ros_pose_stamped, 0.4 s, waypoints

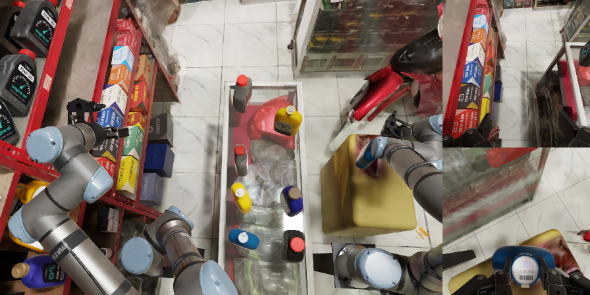R 487 -529 26, 14 28 -95, 89 -46 -1, 38. L 370 444 435, 49 0 -87, 2 -100 1, 88. Camera 20 2 1246, 34 11 -93, 5 -99 -10
right_pose: {position: {x: 0.4871, y: -0.5289, z: 0.0264}, orientation: {x: -0.843, y: -0.515, z: -0.133, w: 0.085}}
right_gripper: {position: 0.0385}
left_pose: {position: {x: 0.3704, y: 0.4441, z: 0.4348}, orientation: {x: 0.967, y: 0.010, z: 0.254, w: 0.004}}
left_gripper: {position: 0.0876}

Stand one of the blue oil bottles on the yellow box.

right_pose: {position: {x: 0.4137, y: -0.6172, z: -0.0500}, orientation: {x: -0.851, y: -0.496, z: -0.147, w: 0.089}}
right_gripper: {position: 0.0002}
